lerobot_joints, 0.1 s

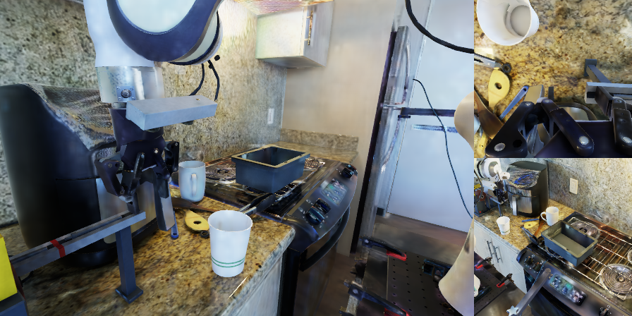R joints 43 20 -13 -107 0 124 29, 537 306 138, 1 -8 -100, -1 100 -8, 56. Camera 205 535 319, 53 -81 -25, -83 -55 3
{"j1.pos": 43.2, "j2.pos": 20.4, "j3.pos": -13.3, "j4.pos": -107.2, "j5.pos": 0.2, "j6.pos": 124.5, "j7.pos": 28.9, "grip.pos": 65}

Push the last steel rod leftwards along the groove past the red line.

{"j1.pos": 43.1, "j2.pos": 21.6, "j3.pos": -13.2, "j4.pos": -105.7, "j5.pos": 1.2, "j6.pos": 123.9, "j7.pos": 29.0, "grip.pos": 65}
